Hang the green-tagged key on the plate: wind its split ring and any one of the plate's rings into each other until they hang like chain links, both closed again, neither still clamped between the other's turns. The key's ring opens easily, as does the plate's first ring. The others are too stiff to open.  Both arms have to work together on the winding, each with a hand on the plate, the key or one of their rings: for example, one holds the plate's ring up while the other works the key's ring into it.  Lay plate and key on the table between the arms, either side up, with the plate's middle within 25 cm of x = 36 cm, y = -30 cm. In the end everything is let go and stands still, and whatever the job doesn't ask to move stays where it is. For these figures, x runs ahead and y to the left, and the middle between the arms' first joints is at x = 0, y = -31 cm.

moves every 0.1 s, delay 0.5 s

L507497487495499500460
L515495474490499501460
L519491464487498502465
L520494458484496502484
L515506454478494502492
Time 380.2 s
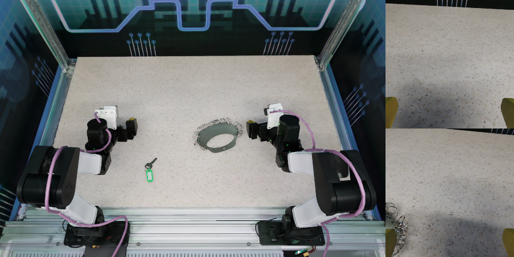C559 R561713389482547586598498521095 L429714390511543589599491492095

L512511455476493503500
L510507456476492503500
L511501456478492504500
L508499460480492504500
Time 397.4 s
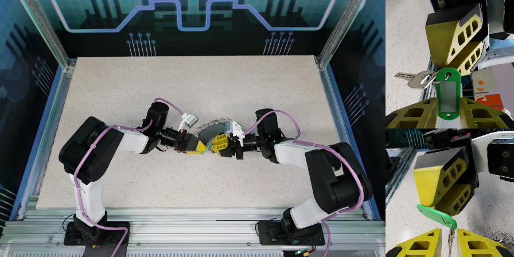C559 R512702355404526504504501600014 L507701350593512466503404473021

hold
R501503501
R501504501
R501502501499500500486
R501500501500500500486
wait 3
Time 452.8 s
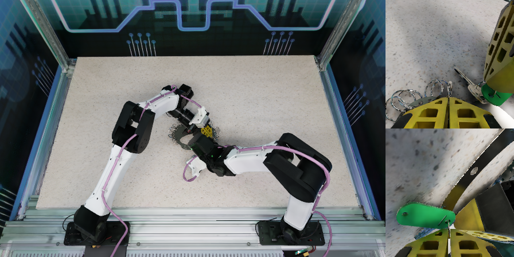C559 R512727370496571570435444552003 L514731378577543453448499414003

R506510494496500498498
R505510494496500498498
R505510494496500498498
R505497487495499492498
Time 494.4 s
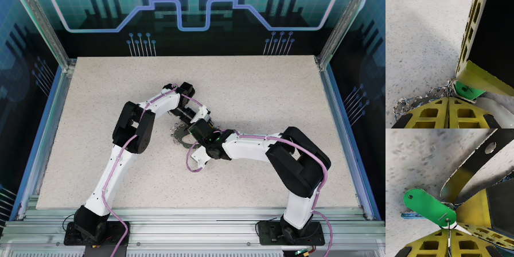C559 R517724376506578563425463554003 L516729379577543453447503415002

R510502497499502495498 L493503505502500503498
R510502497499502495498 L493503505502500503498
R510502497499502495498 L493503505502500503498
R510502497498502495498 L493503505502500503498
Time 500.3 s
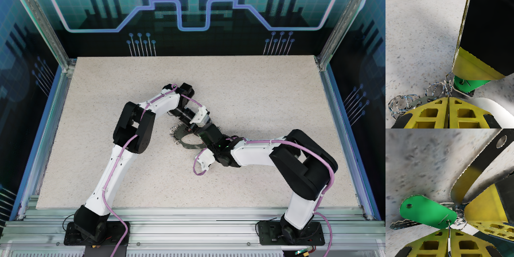C559 R518727375497574567428452550003 L515730379577543453447501415003

R496499498505494514498 L502501500498499500500
R495498498503494510498 L502501500
R495498498501495507498 L502501500
R495498498500496504498 L503500500
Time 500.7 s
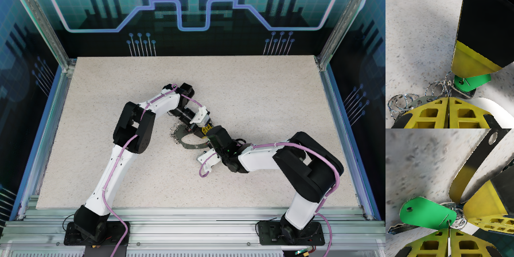C559 R519727375486570570433441545003 L515730379577543453447501415003

R495498497500497503498 L502501500
R495499497500497502498 L502501500
R496499497500497502498 L502500500
R496498497500497502498 L502500500
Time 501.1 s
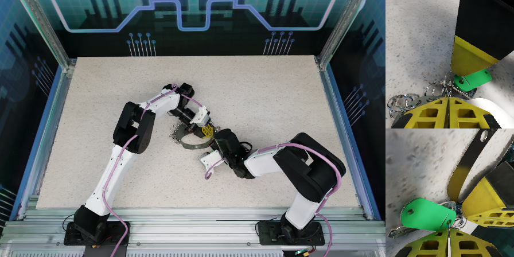C559 R519727375476565573439432541003 L515731379577543453447500415003

R495499497499497502498 L502501500
R495499497 L502500500
R496499497 L502500500
R496499497 L502500500
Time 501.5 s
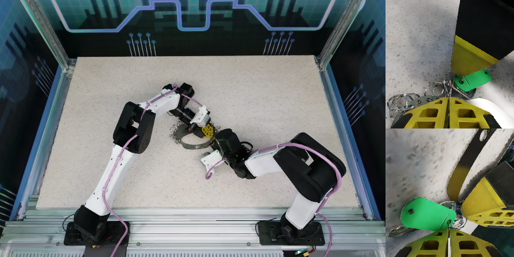C559 R519727375476564573439431540003 L515731379577543453448499415003

R496499498 L502500501
R496499498
R496499498
R495499498
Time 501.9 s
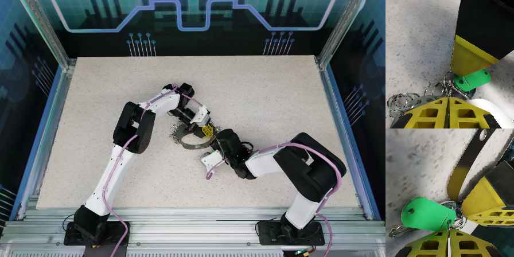C559 R519727375475564573440431540003 L515731379577543453448498414003

R496499498
R496499499
R496499499
R496499499
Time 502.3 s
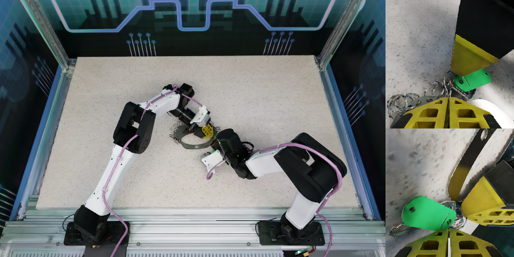C559 R520727375475564572440431540003 L515731379577542452448498414003

R496499499
R497499499
R497499500
R497499500
R497499500
R498499500
R498499500 L500499501502500500514
R497499499 L500499501501500500508
R497499499 L500499500505500507500
R497496501 L501498500509500513500
R497494503503501501498 L500497500512500519500
R497494503503501501498 L499496501515499523500
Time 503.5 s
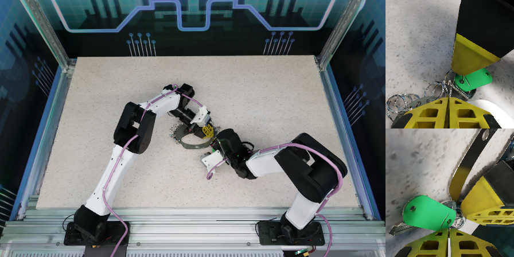C559 R520727375475565572439431540003 L516731379577542452448498414005

R497493503504501502498 L498495501516499525500
R497492504504502502498 L497494501517499525500
R497492505504502502498 L497493501516499525500
R498492505504502502498 L497492501516498526500
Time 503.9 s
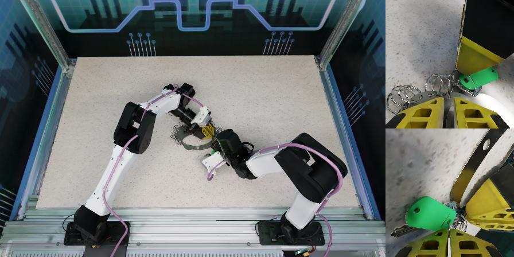C559 R520729374474567570438433541003 L516731379575546453448498414011

R499493506504502502498 L496492501512498520500
R499493506504502502498 L493491500508498514500
R499493505503502502498 L491491500504498509500
R499494504503501502498 L491491499502498506500
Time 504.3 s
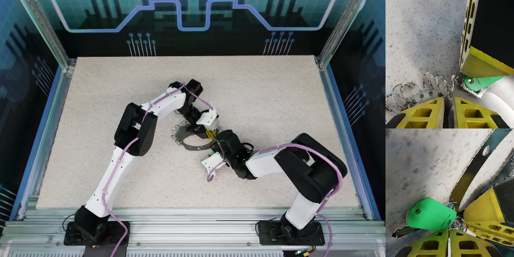C559 R519729373474567569438434541003 L517732379563567460448498415011

R499496503 L492490499501498506500
R499497503 L492490498501498505500
L493490498501498504500
L496491497
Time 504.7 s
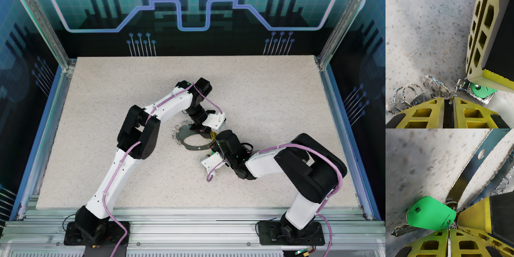C559 R519729373474566570438433541003 L518732380552579468447500415011

L500491496
L502493497
L503496497
R501501499 L503498497
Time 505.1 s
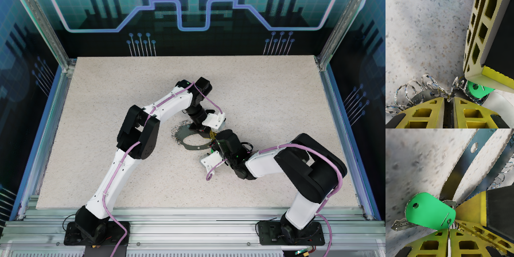C559 R519727375474564572439431539003 L516732380549582470449499414011

R501501499 L503498498
R501501499 L504498499
L504498499
L504498499
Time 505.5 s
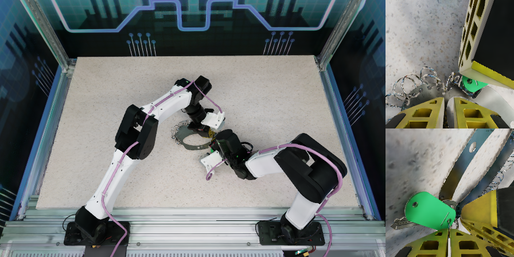C559 R518727375474564572439431539003 L515730380547583471450498414011

L503498500
L503498501
L502499501
L502499501
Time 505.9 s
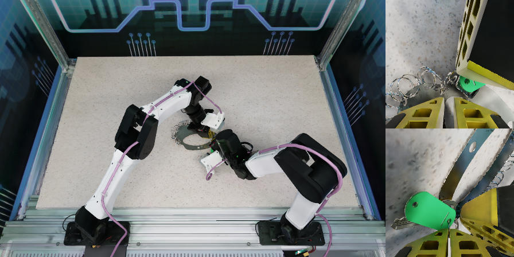C559 R518727375474564572439431539003 L515730380547583471450498414011

L502499502
L502499502
L502499502
L502499502
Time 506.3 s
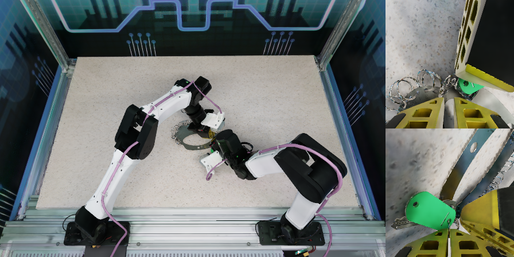C559 R519727375474564572439431539003 L515730379548582470450497414011

L501499502
L501499502
L501499502
L501499502
L497495503500497496529
L494492504499495494529
L491490505498494493515
L491493506496490489500
L489498508494486486500
L488503507493483484500
L493502510494481482500
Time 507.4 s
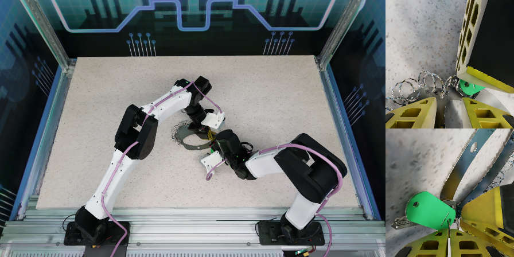C559 R519727375474564572439431539003 L515729379549582470450498414032

L498500511495481480500
L502498513496481479500
L503498514496481478500
L503498514497481478500
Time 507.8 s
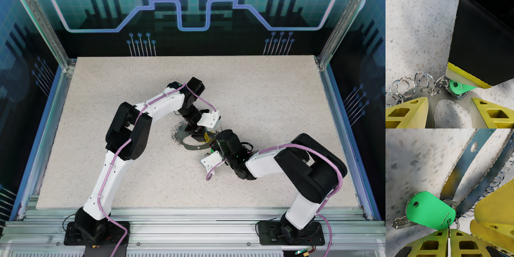C559 R519727375474564572439431539003 L513727377559575470456499410040

L503496515499486483500
L503492517501491488500
L502489518503494492500
L498494513502496495500
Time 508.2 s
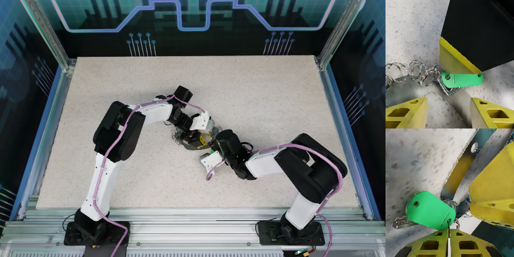C559 R519727374474564572439431539003 L511729375574562476472496404040

L495498510501497497500
L494500508501497499500
L494502505
L496503502
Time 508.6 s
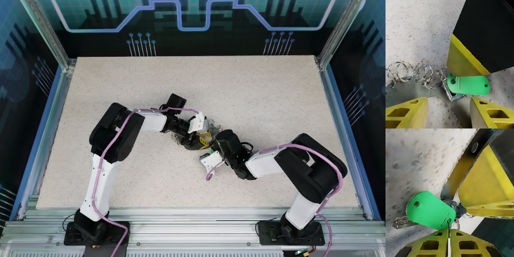C559 R519727374474564572439431539003 L513730376585551483483496402040

L498502500
hold
hold
L500500505497507502495
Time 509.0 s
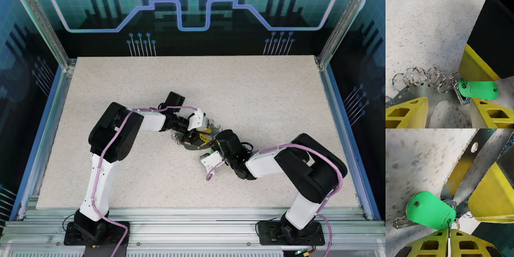C559 R519727374474564572439431539003 L513728378587548486485498401040

L501499510495514503495
L503499511492520505495
L499515499487524508495
L494533479480526512495
L491538467476527514495
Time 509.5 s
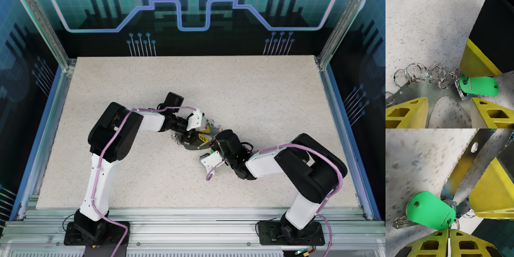C559 R519727374474564572439431539003 L512728378587548486486498401039

L491535463477522512495
L493528461479516510495
L493525457480511509495
L494523459482507508495
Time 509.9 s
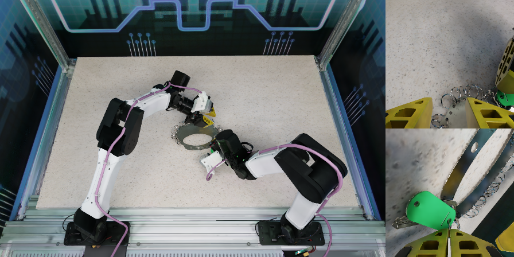C559 R519727374474564572439431539003 L517719391585548477471507405031

L499522468486506506495
L500522472487505505495
L499521476488504504500
L499521479489503504500
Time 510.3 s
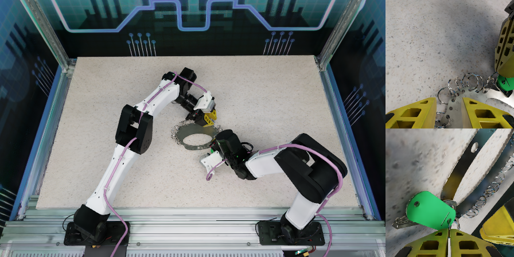C559 R519727374474564572439431539003 L517724390576552461456498410024

L499521480489503504500
L499521480489503504500
L499520481489502504500
L499515485491502503500
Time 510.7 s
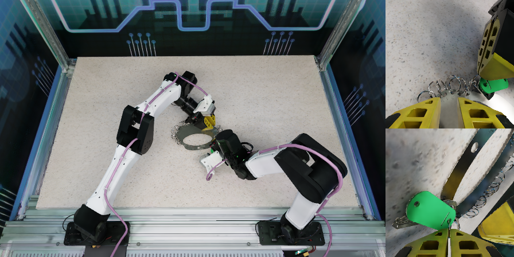C559 R519727374474564572439431539003 L516725386574552457453493412017

L498505491495501502500
L497501496497500502500
L498500499
hold
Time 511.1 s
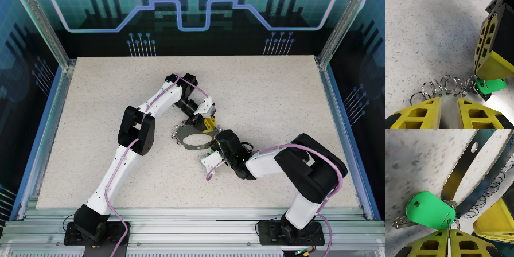C559 R519727374474564572439431539003 L516727384572551454452489413016

hold
hold
hold
hold
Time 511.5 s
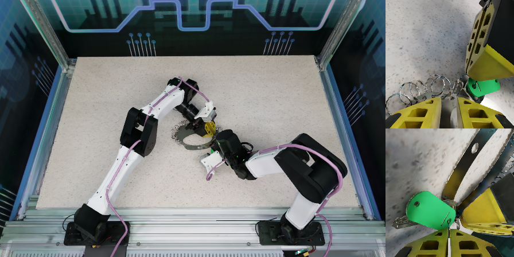C559 R519727374474564572439431539003 L516730381571550450451483415016

hold
hold
L500498502
L500498502
L500498502
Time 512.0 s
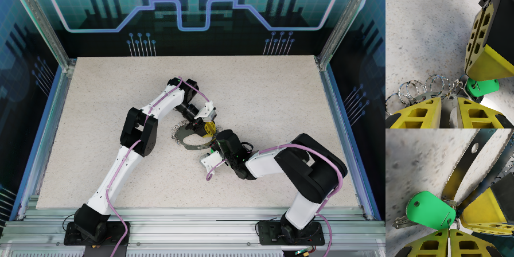C559 R519727374474564572439431539003 L516730381571550449451483415016

L501498501501498500500
R500500501 L502499500501497500500
R500500501 L503499501502495500500
R501500502 L506499504504494500500
R500500502 L507500505504494500500
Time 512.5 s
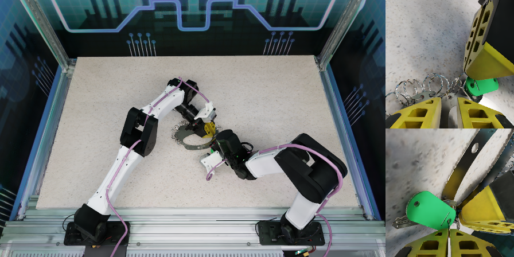C559 R519727374474564572439431539003 L516730381570549449451482415016

R500500502 L509501505505494500500
R501500502 L509500505505496500500
R501500502 L508501505505498500500
R501500502 L507500506505499500500
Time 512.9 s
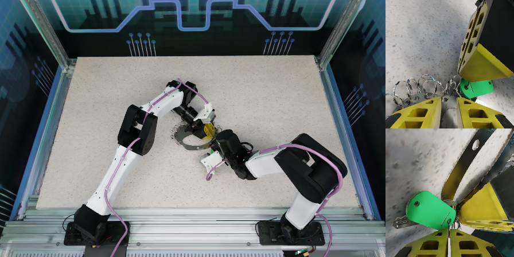C559 R519727374474564572439431539003 L516730379572548450453480414016

R501500502 L505500505505499500500
R501500502 L505500505505500500500
R500500502 L504500504505500500500
L504500504504500500500
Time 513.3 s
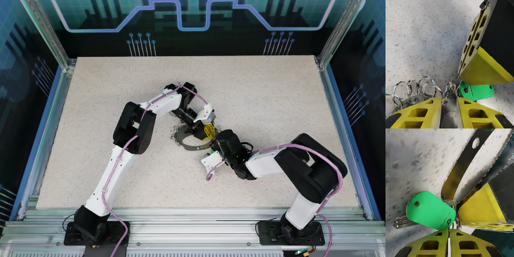C559 R519727374474564572439431539003 L516730378574548454458479412016

L503500503504500501500
L501500502
hold
hold
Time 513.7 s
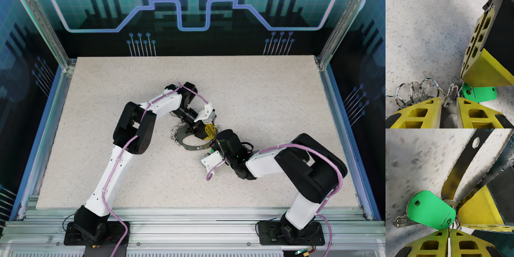C559 R519727375474564572439431540003 L517730379575548454459480411016

hold
hold
hold
hold
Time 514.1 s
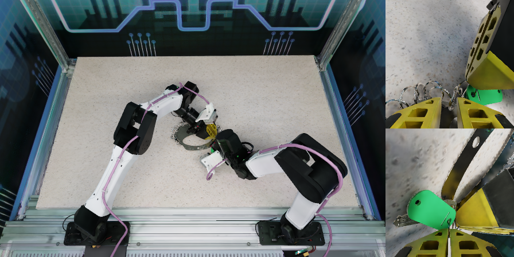C559 R519727375474564572439431540003 L518731380575549456459483411016

hold
hold
hold
R499499502500500500504 L499499500499500499494
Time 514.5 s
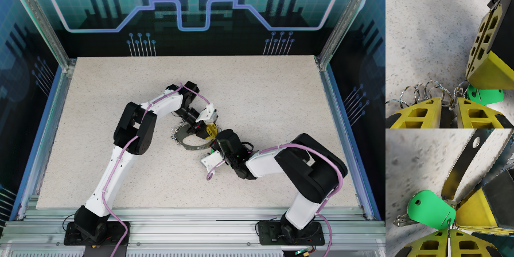C559 R519727375474564572439431540003 L518731380575550456459483410016

R500499502 L499499500499500499494
R500500502 L499499499499500499492
R501501501 L500498498499500499494
R501502501 L500498498499500499495
R501501501 L501498499499500499495
R502501502 L501498499
R502501502 L501498499
R502501502 L500498499499500499504
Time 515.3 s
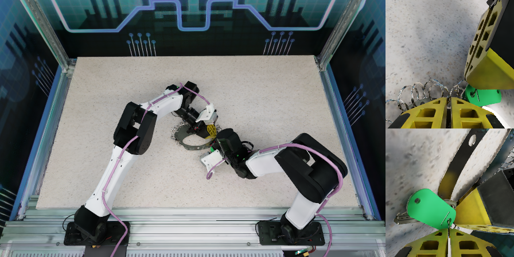C559 R519727375474564572439431539003 L518731380574551456459483410005

R502501503 L500498499
R503501503 L500498499
R503501502 L501498498
R503501501 L500498499
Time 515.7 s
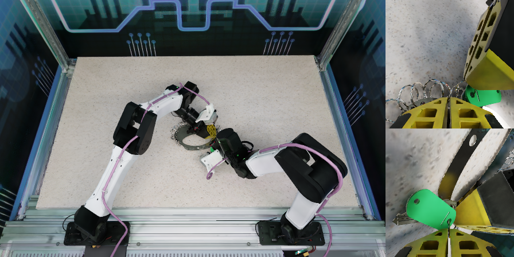C559 R519727375473564572439431539003 L518731380574551456459483410004

R502501501 L501498498
R502501501 L501498498
R502501501 L500498498
R502501500 L501498498
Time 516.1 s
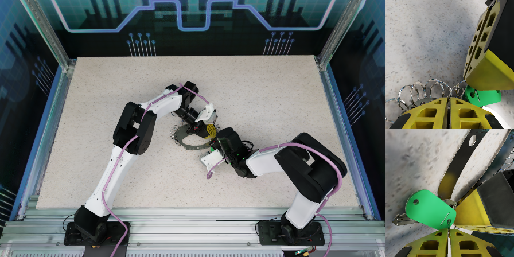C559 R518727376472564572439431539003 L517731380575551457459483410004

R502501500 L501498498
R502501500 L500498499
R502501500 L501498498
R502501500 L500498499
R502501500 L500499499
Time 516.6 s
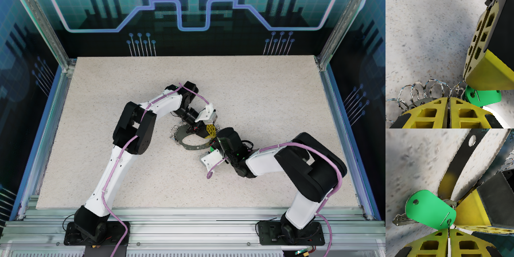C559 R518727376472564571439431539003 L517731380575550457459483410004

R502501500 L500498499
R502501500 L501498498504502503500
R502501500 L501498498508504506500
R502501500 L501498498511506509500
R502501500 L501498498515508512500
R502501500 L501497498517509514500
L501497497518509514500
L501497497518509514500
L501498496518510515500
L501498496514508512500
L500498495510507508500
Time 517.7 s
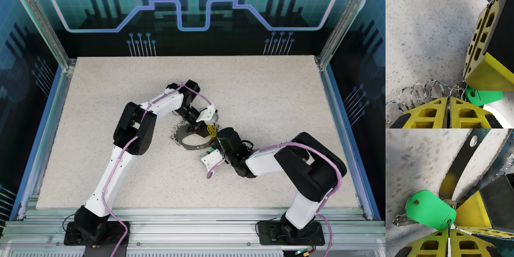C559 R519727376473564571439431539003 L518731380571557458458487410004

L499498495506505506500
L500498495504504505500
L500498495503504504500
L499498495503504504500
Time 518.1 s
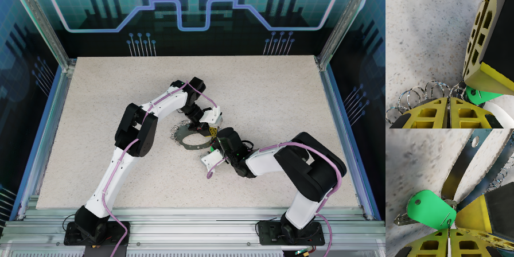C559 R519727376473565572439431539003 L518731381562570464454494411004

L499499495502503503500
L499499495501502502500
L499499495
L499499495
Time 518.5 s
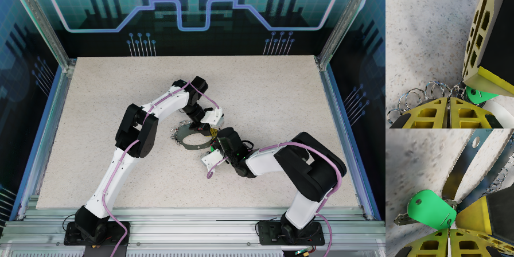C559 R519727376474565572439431540003 L518731381559573465452497412004

L500499495
L500499496
L500499496
L500499496
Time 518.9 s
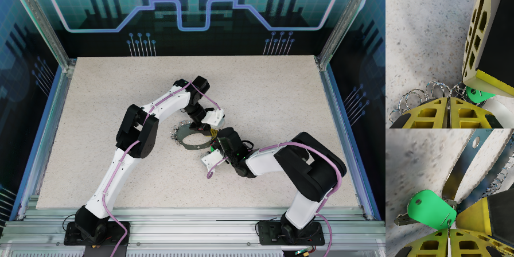C559 R519727376473565571439431540003 L518730381556576467450499413004

L500499496
L500499496
L500499496
L500499496
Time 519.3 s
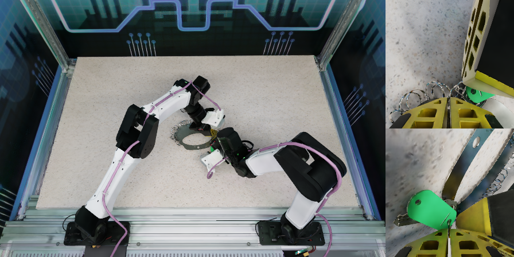C559 R519727376473565571439431539003 L518730381555577467450499414004

L500499497
L501499497
L501499497
L501499497
L501499498
R501499501 L501499498
R501499501 L501499498
R501499501 L501499498
R501499501 L501499498
R501499501 L501499498
R501499501 L501499498
R500498502 L501499498
R500497502 L501499498
R499496503 L501499498
R498495503 L501499498
R498495504 L501499498
R497494504 L501499498
R497494504
R497494504
R497494504
R497494504
R497494505
R497494505
R497494504
R497494505
R497494505
R497494505
R497494505
R497494505
R497494505
R497493505501502500500
R496493505502503499500
R496493506503505499500
R496492507504506498500
R496492508505506499500 L502500501
R496492509505507499500 L502500501
R495492510504506501500 L502500502
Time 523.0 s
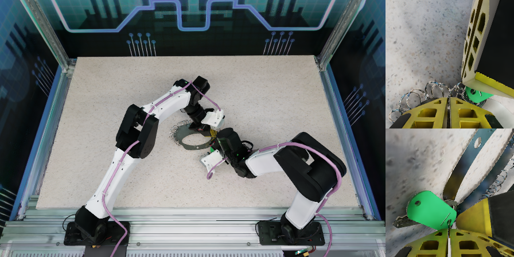C559 R518728375473565571439431539003 L517730380555577467450498414004

R495492510503505502500 L501500502
R495492510503504503500 L501500502
R495492510503504503500 L501500502
R495492510503504503500 L501501502
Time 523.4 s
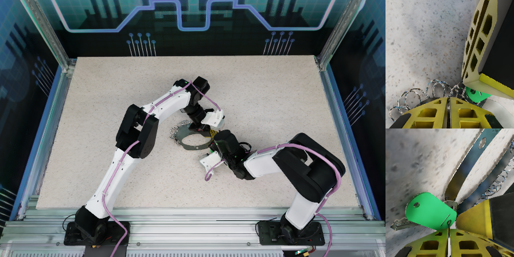C559 R518727375476564573437433539003 L517730379555576465450497414004

R495492510503504503500 L501500502
R495492509503503503500
R495492509502502503500
R495492509502502503500
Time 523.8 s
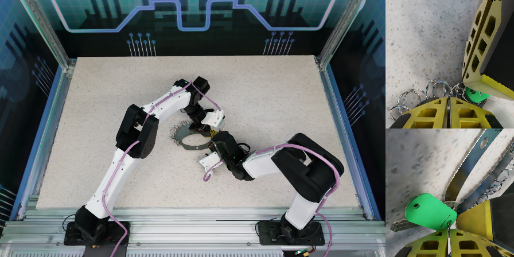C559 R518727375478564574436433539003 L517730379555576465450497414004

R495492509502502503500
R495492509502502503500
R495492509502502503500
R495492509502502503500
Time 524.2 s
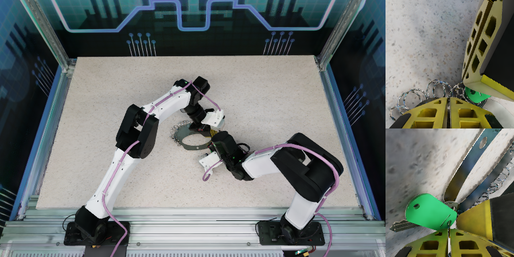C559 R518727375479563575437433539003 L518730380555576466450498414004

R495491509500500504500
R495491509499498505500
R495490509497496506500
R495490509495494507500
R495490507498496505500
R494490506502500502500
R494490505505503499500
R495490506508506498500
R495490506505503500500
R495490507502500503500
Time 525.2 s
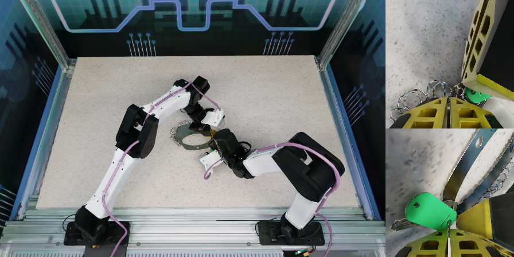C559 R519727376476565572439432541003 L518730380555576467450499413004

R494490508499497506500
R494490508497495507500
R494490507498495507500
R494489507499496505500
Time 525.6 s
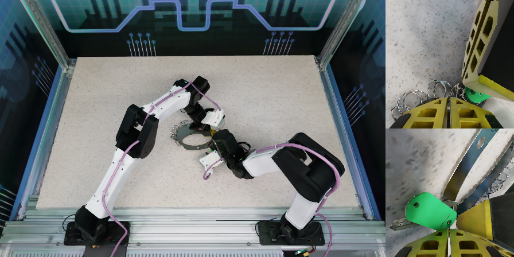C559 R519727375479564574437434540003 L518730380556576466450498414004

R494489506500497504500
R495489506500497503500
R495489506500498503500
R495489506500498503500
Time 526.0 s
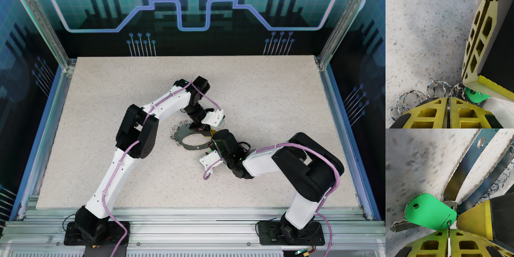C559 R519728375478565573438433541003 L518730380555576466450498414004

R495489506501498503500
R495489506501498503500
R495489506501498503500
R495489506501498503500
